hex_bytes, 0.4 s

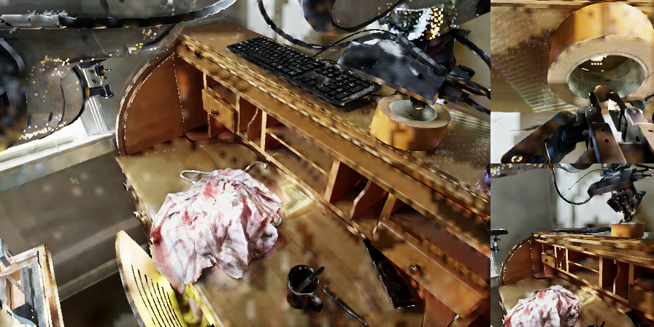R 301 235 468, 44 83 34, -60 0 80, 17. Camera 730, 0 63 77, 100 0 0

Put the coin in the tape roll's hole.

8717FE90E7EC8017F6FFF
